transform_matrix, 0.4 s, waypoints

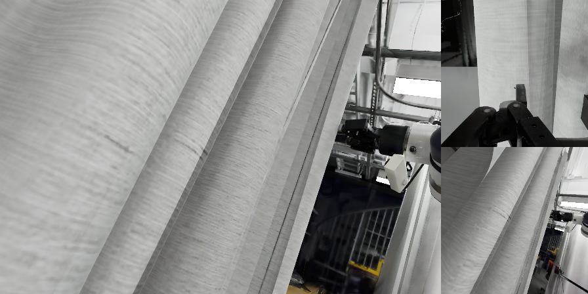R 502 -240 780, 100 -1 -4, 2 100 4, 46. Camera 231 461 470, 65 -73 20, -74 -54 41
matrix: -0.037 0.015 0.999 0.502 0.046 0.999 -0.014 -0.240 -0.998 0.045 -0.038 0.780; gripper: 0.046

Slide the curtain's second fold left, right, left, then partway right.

matrix: -0.013 -0.008 1.000 0.447 0.056 0.998 0.009 -0.221 -0.998 0.056 -0.012 0.791; gripper: 0.088
